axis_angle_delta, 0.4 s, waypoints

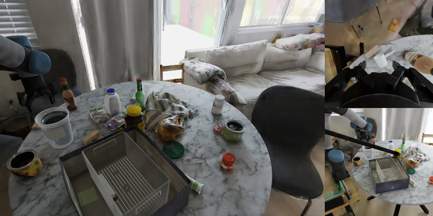R 381 311 86, -4 -5 -100, 100 7 -5, 85. Camera 138 -516 557, 68 47 -57, 58 -82 2

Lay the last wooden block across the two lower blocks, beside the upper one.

position: -0.9 1.3 -1.8; rotation: 0.10 -0.04 0.99 28.5; gripper: 8.5
